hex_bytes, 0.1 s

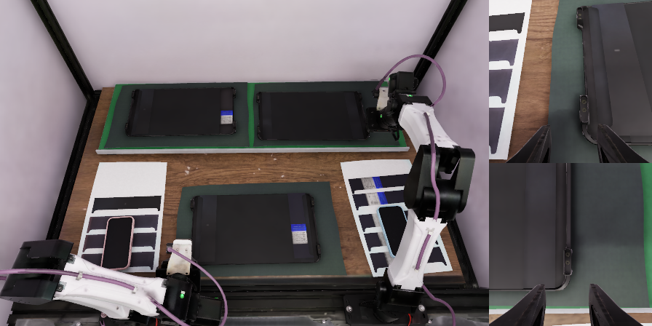R 387 849 678, 0 87 49, 100 0 -1, 31. L -168 888 275, -6 62 78, 100 8 2, 32. Camera 953, -1 84 54, 100 1 0

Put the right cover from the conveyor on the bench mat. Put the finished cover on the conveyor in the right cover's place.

800800800800800800A318008047FC800800800A33
